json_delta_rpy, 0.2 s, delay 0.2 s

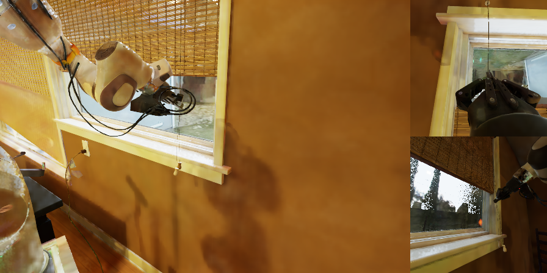R 550 182 247, 83 20 -52, -23 97 0, 4. Camera 64 -460 376, 67 68 -31, 72 -70 2

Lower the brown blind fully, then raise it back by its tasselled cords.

{"arm": {"grip": 0.00}}
